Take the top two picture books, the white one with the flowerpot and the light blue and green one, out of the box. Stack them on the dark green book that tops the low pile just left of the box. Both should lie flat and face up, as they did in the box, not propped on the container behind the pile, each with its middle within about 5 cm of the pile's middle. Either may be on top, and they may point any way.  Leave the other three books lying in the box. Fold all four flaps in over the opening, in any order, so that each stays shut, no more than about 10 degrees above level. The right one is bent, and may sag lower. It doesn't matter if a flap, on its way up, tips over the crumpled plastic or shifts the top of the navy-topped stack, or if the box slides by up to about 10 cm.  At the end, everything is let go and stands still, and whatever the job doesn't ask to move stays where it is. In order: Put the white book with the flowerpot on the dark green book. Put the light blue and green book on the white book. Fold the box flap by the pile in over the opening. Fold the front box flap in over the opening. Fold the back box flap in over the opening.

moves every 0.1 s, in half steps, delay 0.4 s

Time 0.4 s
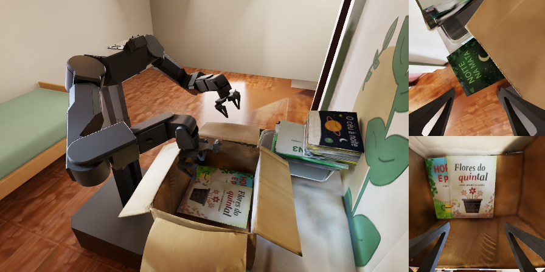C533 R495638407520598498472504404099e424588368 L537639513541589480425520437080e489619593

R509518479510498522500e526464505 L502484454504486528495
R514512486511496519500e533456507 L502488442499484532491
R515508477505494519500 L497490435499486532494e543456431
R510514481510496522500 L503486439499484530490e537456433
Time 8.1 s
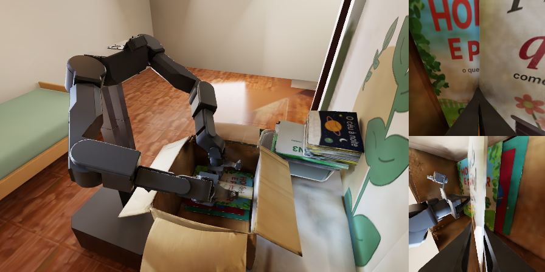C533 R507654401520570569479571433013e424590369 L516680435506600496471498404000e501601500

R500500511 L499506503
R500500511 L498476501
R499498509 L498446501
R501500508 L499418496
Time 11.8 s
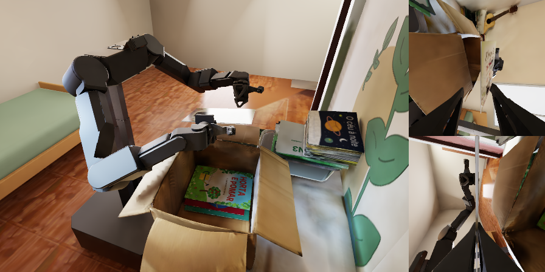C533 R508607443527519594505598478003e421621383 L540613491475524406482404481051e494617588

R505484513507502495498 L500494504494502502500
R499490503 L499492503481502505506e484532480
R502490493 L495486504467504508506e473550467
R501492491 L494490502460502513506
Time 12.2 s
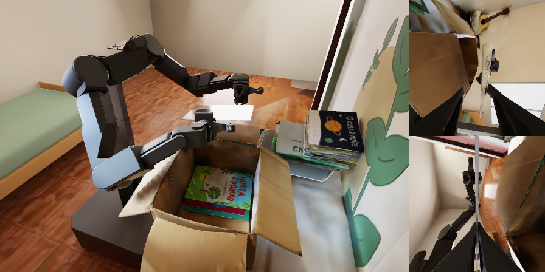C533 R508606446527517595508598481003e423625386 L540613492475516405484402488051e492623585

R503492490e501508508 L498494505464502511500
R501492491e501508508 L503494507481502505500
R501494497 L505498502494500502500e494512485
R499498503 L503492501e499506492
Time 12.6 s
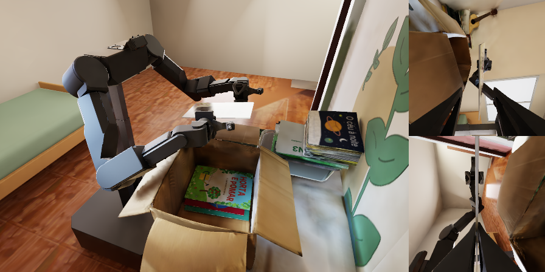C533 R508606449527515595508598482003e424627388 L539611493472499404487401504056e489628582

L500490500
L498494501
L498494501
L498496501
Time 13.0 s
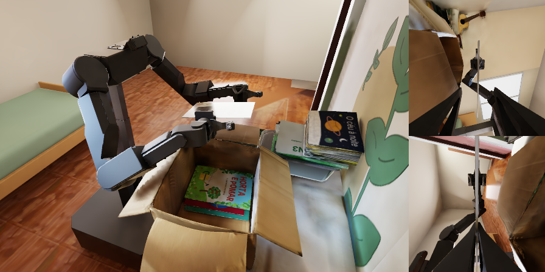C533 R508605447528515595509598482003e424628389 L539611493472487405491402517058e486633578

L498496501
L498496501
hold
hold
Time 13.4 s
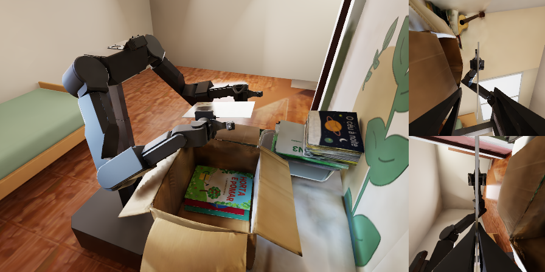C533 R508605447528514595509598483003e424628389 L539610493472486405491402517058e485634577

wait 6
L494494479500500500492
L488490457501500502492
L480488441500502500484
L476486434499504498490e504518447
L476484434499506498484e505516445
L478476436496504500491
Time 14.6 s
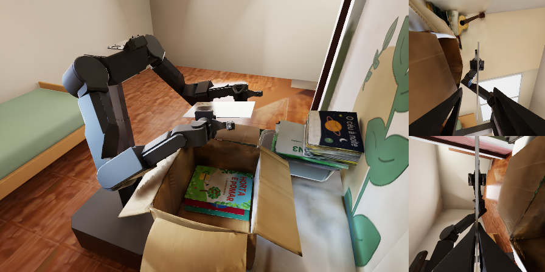C533 R508605447528514595509598483003e424628389 L539610492473486405492402517053e485634576

L490482463499502498464
L494490485499502498471
L497500493502502499484
R502506499 L495500493
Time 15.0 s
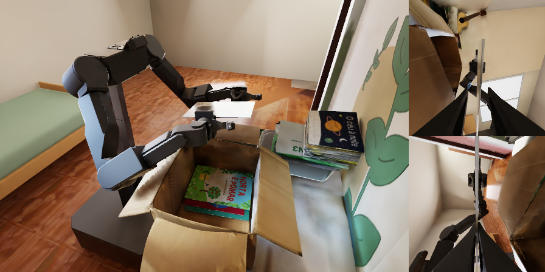C533 R508605447528514595509598483003e424628389 L535608481472486405493402516032e486637569

R502506499 L495500493
R502506499 L495500493
R500504500500500500528 L495500493
R500502500500500500528 L495500493
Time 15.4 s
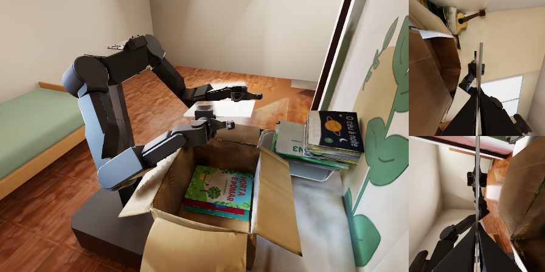C533 R508604447528514595510598483003e424628389 L535607478472486405492402517003e487637567

R500504500501500502521 L499498496
L503494501
L503494501
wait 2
R491498471500500500511
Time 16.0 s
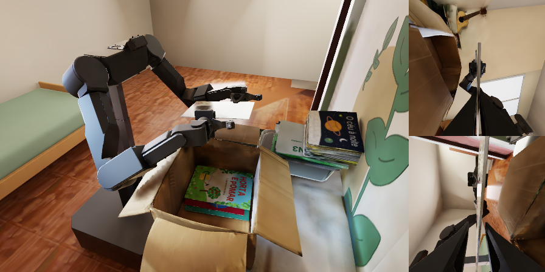C533 R508604448528514595510598483029e424628390 L534607477471487405492402516003e487637567

R483492442500500500511
R482490417500504500507
R493502413488504509500 L505506530501486502497
R501516429480502520500 L510512560501472504497e451528535
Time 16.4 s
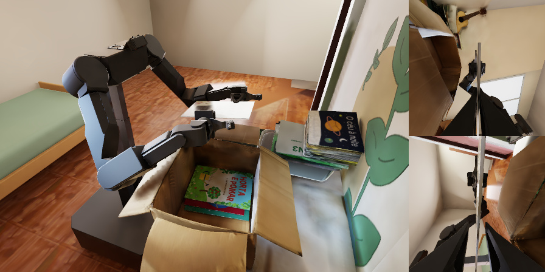C533 R507604448526514595510598483034e422628388 L534607477471487405492402516003e487637567

R507514450481502518500 L505520566503476503497e445530535
R506510453480500516494 L507526570505474507497
R504522447478498521494e503430456 L509518571504470505497
R507516450481500518500e501428457 L505512571504474500497
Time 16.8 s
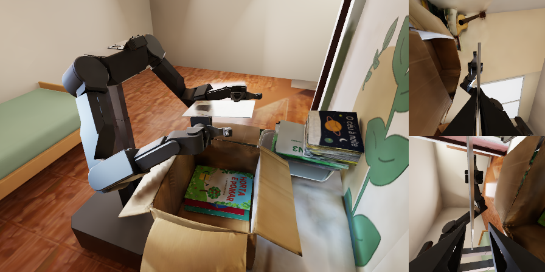C533 R504607434525521595502598478040e419623383 L535606480479487403491402515003e484638569

R504514441477502519500 L505522571506474504497e446522527
R503520445476500522500 L505518571507472506497e442526517
R506516453481500518500 L504510563500476504497
R506512449481500518493e508424471 L501516559501476504497
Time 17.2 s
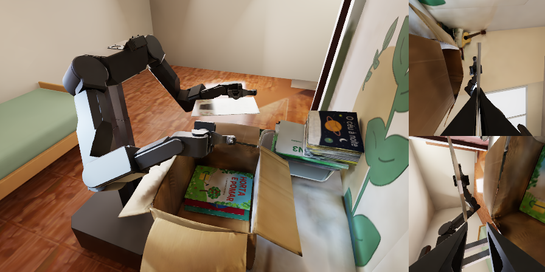C533 R505610428520534592493594467033e420615378 L537609491495488401492401513003e476643574

R504520441478500521493e509400467 L506520568504470505497
R504516441477502519500 L503520565506474504497
R505518449479502518500 L503520565506476504497
R506526464478498521500 L506516573506472504497e452512514
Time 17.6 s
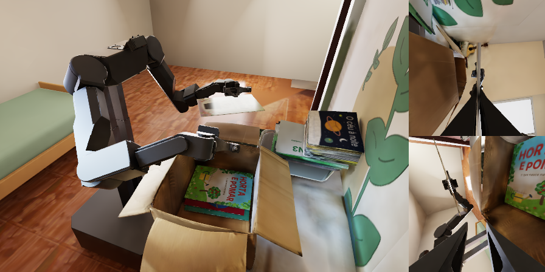C533 R505615419512549587480587454031e422602372 L539612504515491402494401509003e465646579

R505524468479498518500 L504514569506474504497e457510510
R509518473478498517493 L504516567504474505497
R510530486477496519493 L503518565504472505497
R510528492480496516500 L501518559504476505497
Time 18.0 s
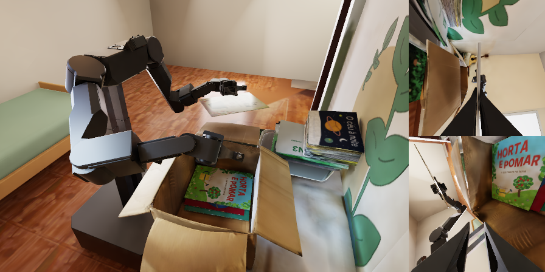C533 R506619412504561579471577443026e425589369 L541614514531494405496400505003e458648582

R517528517482492515495 L502520561504476505497
R519536527477492517495 L504520569504470505497
R519530527480492514500 L502518563504474505497
R521528539483490513500 L499520556504478505497
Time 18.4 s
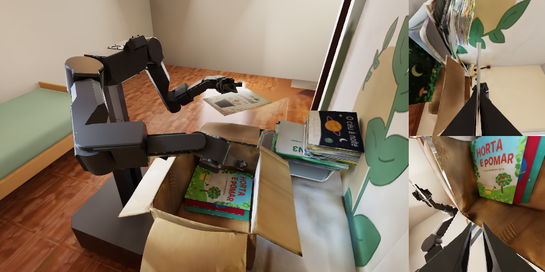C533 R507625407494572569463563432018e432578370 L542617527549498413498400502003e451650584

R522534541480492514500 L502518557504476505497
R524536547480490514500 L502520563504474505497
R525536555481488511494 L501528555504476505497
R526538546478490508493 L503536548504476505497
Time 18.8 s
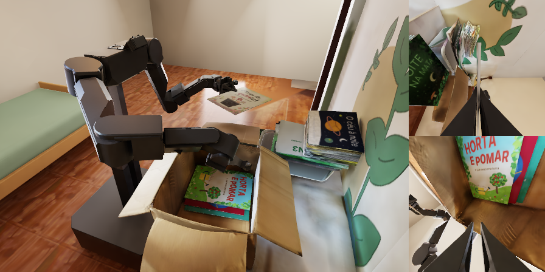C533 R509633412482579559460549423013e443575376 L544620539563501423501400500003e444651585

R522536543481492507500 L501538542502478506497
R520542542481492501496e549492550 L501554536503480507497
R519552540479494495500e543496548 L504568533505478507497
R510540528482494498500 L503570525501482508497e472514470
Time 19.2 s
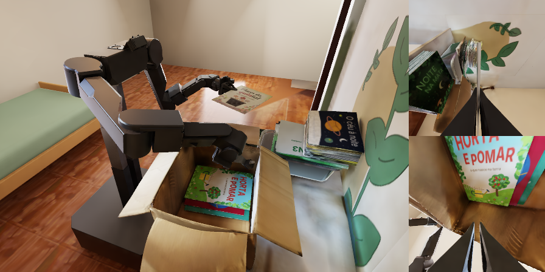C533 R513642422470584545462532413002e456574386 L546624550577505437504400497003e439652584

R514532525488496490500 L503582514500486511497e472516464
R513540519487498483500 L503584509500484506497
R502550523488496485500 L505596507499484509497
R497550531489494483500 L500606500500486511497
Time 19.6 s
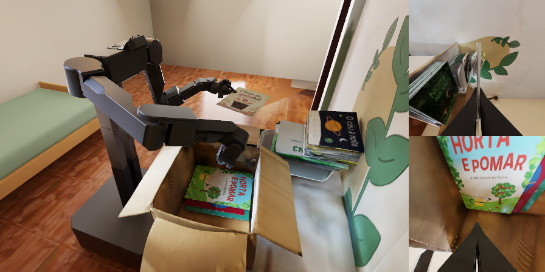C533 R516651430468589534466522409000e463575394 L547630555584507447505400496003e435654581

R498546535490494480500 L501606497502488512497
R498544535492494479500 L499606492500490511497
R497528527495494487500 L497578493499494509497
R498528529496494484500 L494552496500498511497
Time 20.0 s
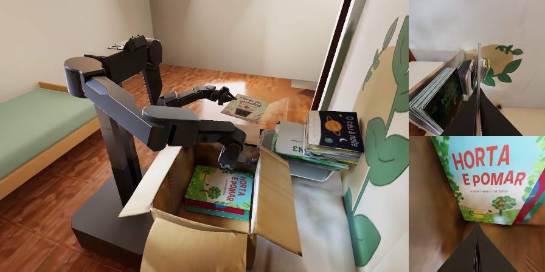C533 R520659431480595524467517407000e465578396 L548642557590507457506400496003e430657573

R508532527492496478500 L496526500502500506497
R499538532496496482500 L496514501
R494524530499494492500 L496514500
R499512522 L496514500
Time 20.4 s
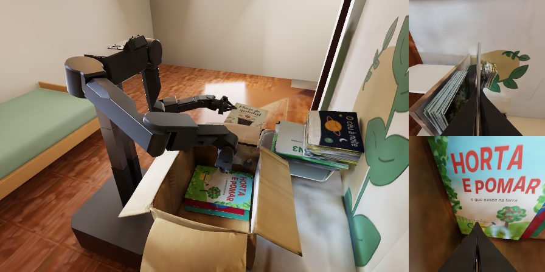C533 R520668434491598516471513405000e465584397 L549655556593510464510401497003e428658568

R507510514500498496500 L496516500
R508514510 L496512500
R503518509501500497500 L496510501
R504512505 L498506501
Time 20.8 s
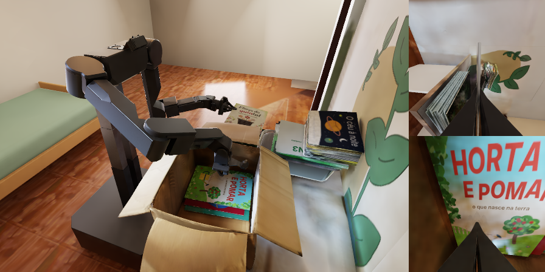C533 R519676437500599512473512404000e464590398 L549656556593511464510401497003e428658568

R506508504
R506506504
R504510505
R502510506
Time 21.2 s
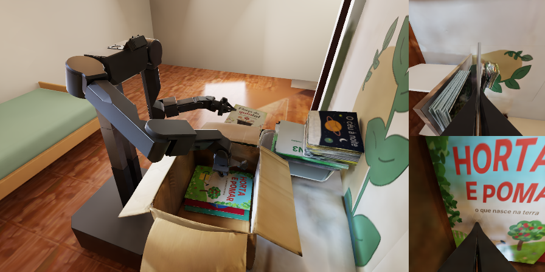C533 R520679439501599512474512404000e464592399 L548657556592512464511401496003e427658568

R502510506
R500508504
R500508504
R500508504
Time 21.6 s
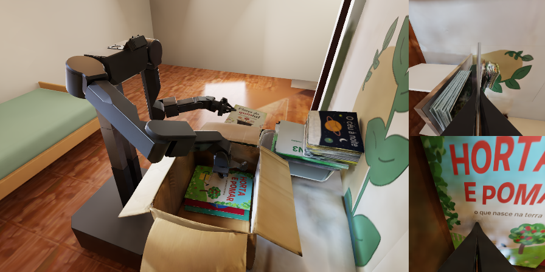C533 R520680438502599512474512404000e464592399 L548658556592512464511401496003e427658568

R500508504
R500508504
R500508504
R500508504
R500508504
R500508504
R500508504
R500508504
R500508504
R497512497 L490502474
R494514489 L482506445
R492516484 L473506422
R488516479 L472498412495500498497
R485518471 L473492421
R483518466 L474490424
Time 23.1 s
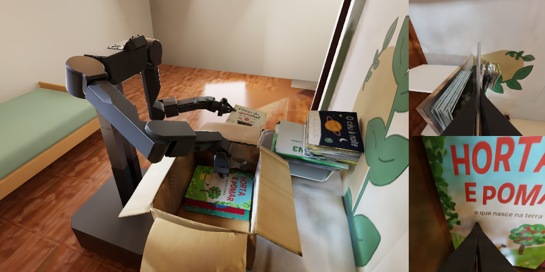C533 R520680439503599512475513404000e464593399 L547660553593514465513401494003e426659566

R480518458 L474492424
R479518450496504501500 L474494424
R478518446494506502500 L475492426497498497497e479500484
R475518443495506504500 L477496434e484498497
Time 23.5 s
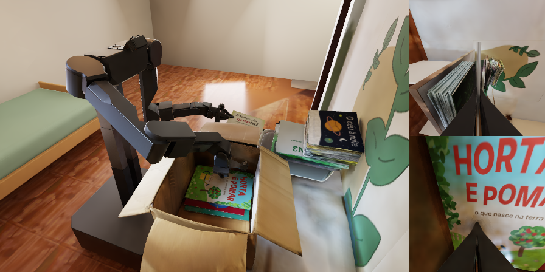C533 R521680439503599514477515404000e463593398 L543662540593514466513401495003e421660559

R472518442495504504500 L478498440
R472516436495504504500 L489502464
R472516436495506504500 L493510475
R476504443495506504500 L494512483496500501517e503498525
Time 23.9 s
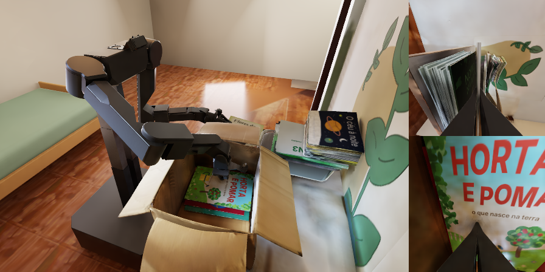C533 R520680435505599515477515404000e461592396 L538664527593514467513401495003e417660553

R481494449495504504500 L497510491497500503517e506498534
R490472474503504501500 L495504493507512514519
R504450500510502498500 L499500498512512526507
R518456538521500494500 L503474497512514521509
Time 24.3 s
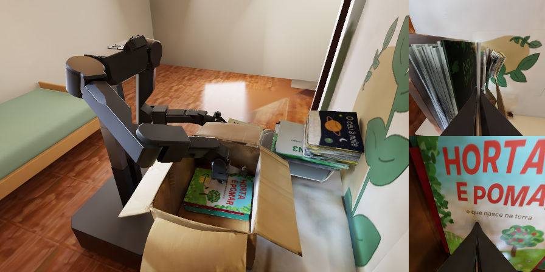C533 R518680430505599515477516404000e459592392 L537664522594512467511401496004e416660554

R535466564527500488500 L505474496513516523507e552498536
R528486569528500490500 L498474501511512517511e540496534
R519500568527498492500 L493474503506508511508
R516504554521500494500 L489474498502506506505
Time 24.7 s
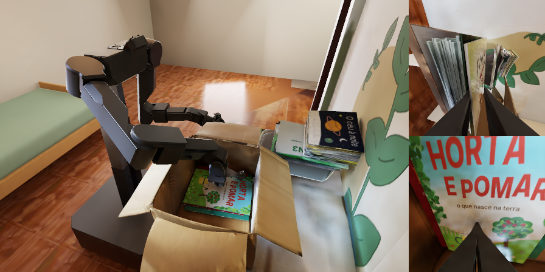C533 R516678426503598518474518405000e456591389 L535669521588528462526404490023e419659560

R514496527511502496500 L494478496
R514494520509502497500 L491478499499502496510
R516492526513502495500e496522506 L485482501497500497510
R515496529513502495500e496526508 L482486503497500499506
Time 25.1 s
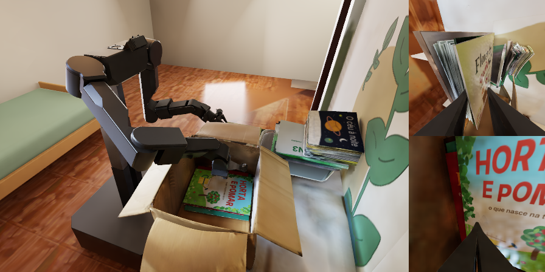C533 R520675438508593535477536409000e456593390 L533668522581543459538410481034e425659566

R510498526509500497500 L482488504
R510496520507500497500 L485486501
R513492519509502497500 L485486501
R511494519507502497500 L486488503
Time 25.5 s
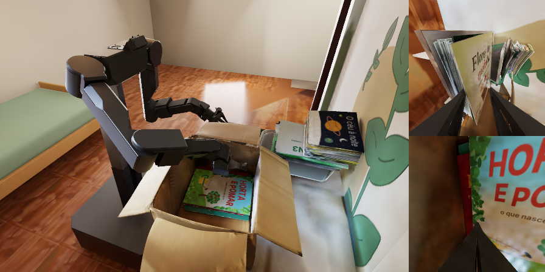C533 R522675443511590541477543413000e456596391 L532666522580543458538410479043e424658567

R511496519507500497500 L486488503
R511494517507500497500 L491490503
R508494510 L494492502
R506494504 L497492503
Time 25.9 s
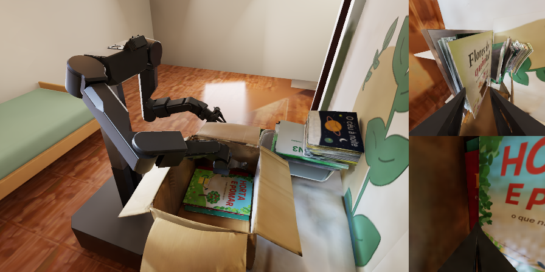C533 R522676446511588545478547414000e455599392 L529665522580543458538410479044e422658568

R505492502 L499492503
R507492502 L499492503
R507492502 L499494503
R504494500 L498496501
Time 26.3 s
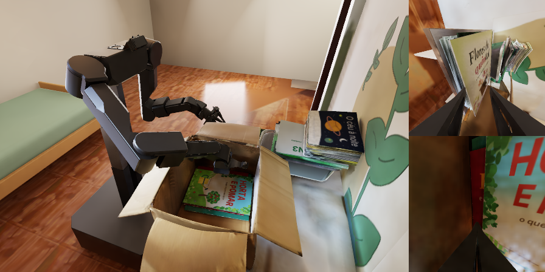C533 R523676448512587548478549416000e456600393 L528665523580543458538410479044e421658569

R503496501
hold
hold
hold
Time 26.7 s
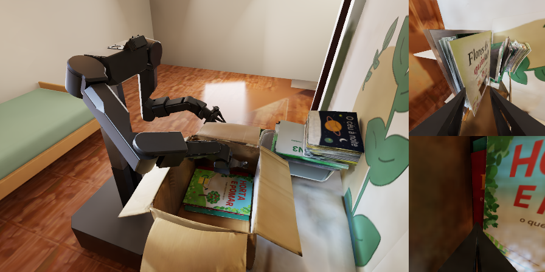C533 R523676448512587548478550416000e456600393 L528664523580543458537410480044e421658569

hold
R501512504505500502500 L496474501504514505491
R501526508512500504500 L491446505509528512491
R498542507514502508500 L504414516514534503485
R496550506514502510500 L514396508512536498491
R494532483495502508500 L507412497512536504487
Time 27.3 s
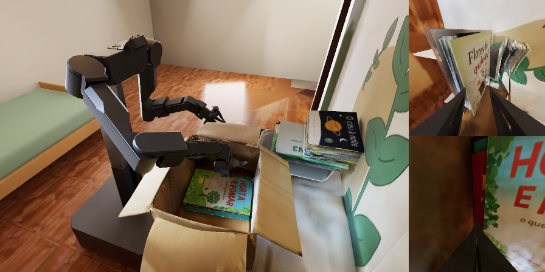C533 R524675448513586550479552417000e456601393 L525665522576547454542412480041e423657572

R492516460475504507500e499496498 L509422497513536506493
R484510446465500504500e500484487 L521424494512536504492
R482508441467500504500 L526432495512534504500
R476510436463498505500 L527438492514534508494
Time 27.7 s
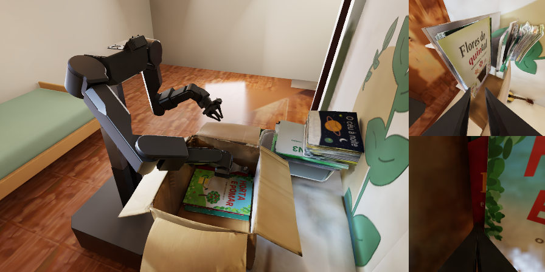C533 R524681450509582557477558422000e456604396 L524653525561555443543417465024e436652583

R474512431462500506500 L528448496515532511500
R475512433464498507500 L534450500515530511495
R474510437464498507500 L534454500515530511500
R483504453476500505500 L532458494515530511500
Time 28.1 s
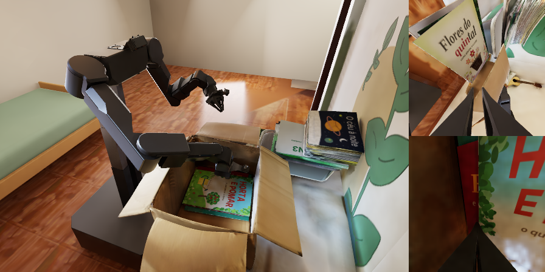C533 R523681444507592538476539411000e458601396 L525638522538563432537423448013e460638596

R488498474491498503500 L531462491516530513500
R490470480498500501514 L526468478516528513493
R489448476498500501507 L525474469516528513493
R483446453504498499528 L518484461512526510500
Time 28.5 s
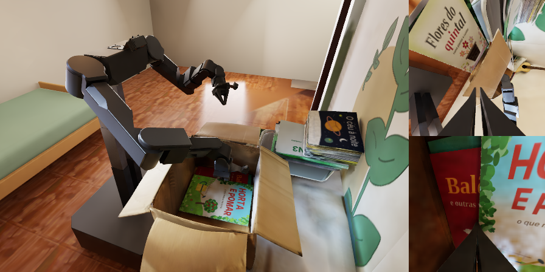C533 R522681436506598520475521406000e459597395 L527629520518570431530429436006e477623601

R478460436509498497521 L519494465512518508500
R466476421512502498515 L514498463511518511500
R476486441506502498500 L513498472507510506500e535456479
R477484451506500498526 L514498469508508504500e535456474
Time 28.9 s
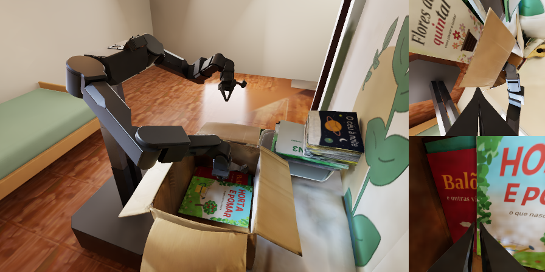C533 R520676433505598519475520405012e457594392 L529622513495575435519436425000e492607600

R474482454512496498526 L509502467511514507500
R469478433514500497515 L513500450509516507500
R474486431506506498500 L510502458506512504500
R474492437506504500526 L509504456508512505500e534458455
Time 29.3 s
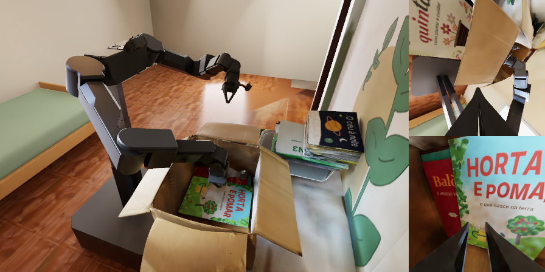C533 R516671420507597525475526407034e448589382 L529621505482577439513441421000e501599593

R473492444511498500526 L509504450511516507500e539446443
R472492431508502499516e450504474 L514500439510518505500
R470502419504508500512e450506476 L509502433509518507500
R474508437506506500511 L510510436512518508500
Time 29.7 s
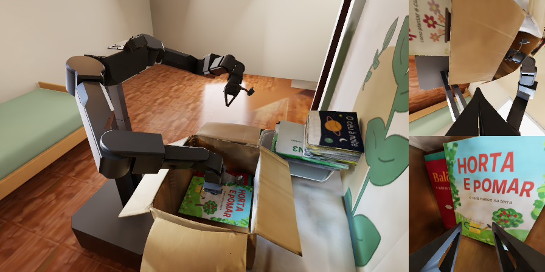C533 R512667411509594533478534409059e440587376 L527621496471578445506444417000e508593584

R478510453506504500507 L513504438511518507500
R481510454504504500511 L512504436512514504500e524444416
R477514451503504503511 L510508434513512501500e519444414
R479516455503504501506 L512508440515510499500
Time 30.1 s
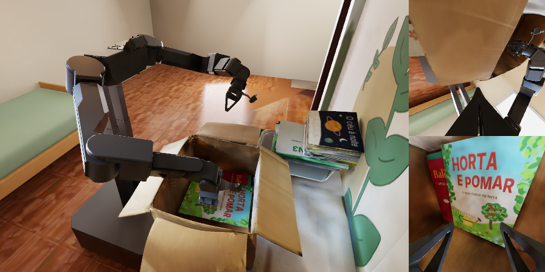C533 R508665402510591540480541411086e433588372 L526621484458578455496448415000e515586572

R486512467 L504512437515506494500
R488508479 L502518437517502489500
R494502489 L497514435517502489500
R493502492 L495512434516498486500e494460410
